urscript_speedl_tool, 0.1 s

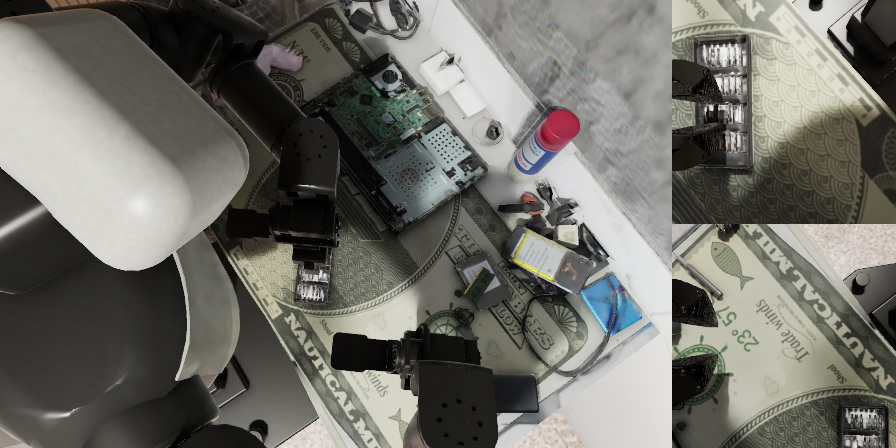R 122 859 8, 0 100 0, 10 0 100, 27. L -39 936 203, 0 100 1, 11 -1 99, 19. Camera 964, 0 96 28, 100 0 0

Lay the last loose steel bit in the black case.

speedl(in_tool([0.000, 0.000, 0.000, 0.00, 0.00, 0.00]), a=5) # right
rq_move(182) # right
speedl(in_tool([0.000, 0.000, 0.000, 0.00, 0.00, 0.00]), a=5) # left
rq_move(212) # left
